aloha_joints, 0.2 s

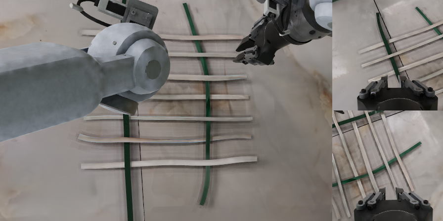R joints 35 57 -108 89 79 -33 -16, 484 -158 47, 11 17 -98, 91 -41 3, 23. L joints -9 -53 74 -101 -121 30 -54, 456 75 48, 29 -10 -95, -40 -92 -2, 24. Camera 168 191 872, 25 -22 -94, -12 -97 20
[-0.158, -0.919, 1.288, -1.764, -2.107, 0.524, -0.946, 0.26, 0.620, 0.996, -1.883, 1.547, 1.382, -0.568, -0.273, 0.26]

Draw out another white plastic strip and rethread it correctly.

[-0.200, -0.896, 1.320, -1.732, -1.994, 0.660, -0.798, 0.27, 0.626, 0.985, -1.888, 1.624, 1.584, -0.572, -0.080, 0.26]
